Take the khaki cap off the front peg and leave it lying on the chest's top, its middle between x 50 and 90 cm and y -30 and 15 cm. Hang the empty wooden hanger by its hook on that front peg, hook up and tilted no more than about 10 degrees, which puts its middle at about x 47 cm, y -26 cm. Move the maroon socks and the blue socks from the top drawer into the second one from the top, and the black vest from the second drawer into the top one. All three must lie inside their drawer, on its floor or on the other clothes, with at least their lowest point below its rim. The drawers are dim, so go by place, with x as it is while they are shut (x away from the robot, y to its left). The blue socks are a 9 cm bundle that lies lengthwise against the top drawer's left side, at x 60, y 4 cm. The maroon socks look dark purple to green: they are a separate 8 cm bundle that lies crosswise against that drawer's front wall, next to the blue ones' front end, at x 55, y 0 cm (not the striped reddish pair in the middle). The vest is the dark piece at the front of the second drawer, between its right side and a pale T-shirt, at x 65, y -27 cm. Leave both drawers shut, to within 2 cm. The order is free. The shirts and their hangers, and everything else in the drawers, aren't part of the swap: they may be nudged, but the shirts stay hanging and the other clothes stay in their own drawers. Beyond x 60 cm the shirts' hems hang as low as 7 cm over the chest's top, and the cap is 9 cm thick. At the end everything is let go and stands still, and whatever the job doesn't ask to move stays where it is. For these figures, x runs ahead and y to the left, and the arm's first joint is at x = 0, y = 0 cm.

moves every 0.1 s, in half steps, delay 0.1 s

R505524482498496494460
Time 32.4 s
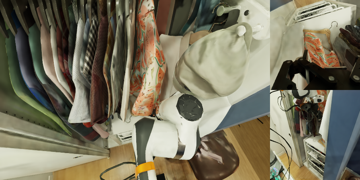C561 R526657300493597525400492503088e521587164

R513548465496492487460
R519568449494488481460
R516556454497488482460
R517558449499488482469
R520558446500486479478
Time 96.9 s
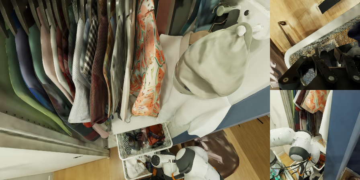C561 R567837241535593492413536534042e571665238

R497518503503498503460
R493514504503498503460
R493510504503498503460
R495508504503498503469
R501506502502500501478
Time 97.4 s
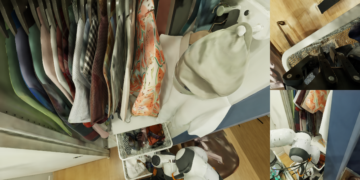C561 R566838241534594493412534533016e571667238

R504504499502500501484
R504504499502500499484
R504504499502500499484
R502504499
R502504499
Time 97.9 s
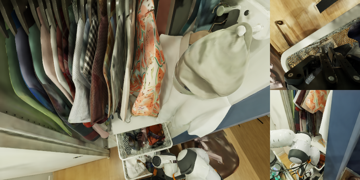C561 R566838241532594494412533534015e572667237

R502504499
R502504499
R500480500499502496490
R498456501497502497490
R496432499
R494408500495504497490
R494390500493504498490
R497378497493502496488
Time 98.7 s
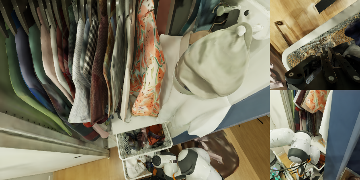C561 R564834242531595493412531536009e572663237

R503396495493500496491
R508418491494498493494
R504440491495500495494
R499456488495500495494
R499464488495500497494
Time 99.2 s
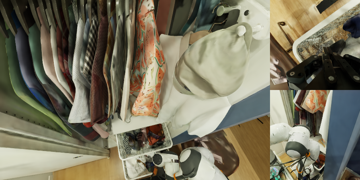C561 R565825243532595492412532536006e571653236

R499466488495500497494
R500468494
R502474499
R501484502
R501494502
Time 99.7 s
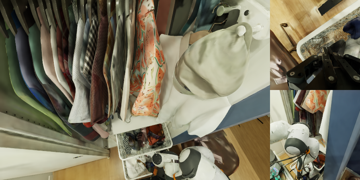C561 R565821241533594490413534535006e570650237

hold
R501506498
R501508498
R500508500
R498508501
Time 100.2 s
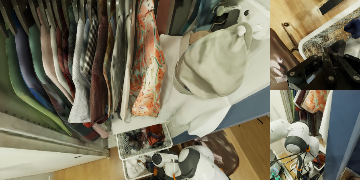C561 R565820241533594490413535535006e569649237

R496508501
R496508501
R496508501
R497508503
R499506502
R499506504
R499504504
R499502504
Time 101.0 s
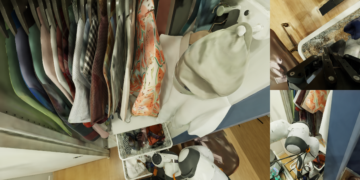C561 R565821241533594490413535535006e569649237

hold
hold
hold
hold
hold
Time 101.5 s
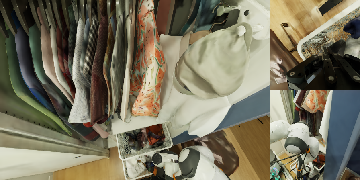C561 R564821241533594490413534535006e569649237

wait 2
R493474491495506497494
R486450481491514496494
R477418471484522494494
R471388465481524493494
R468360459478528488494
R465340452477530484494
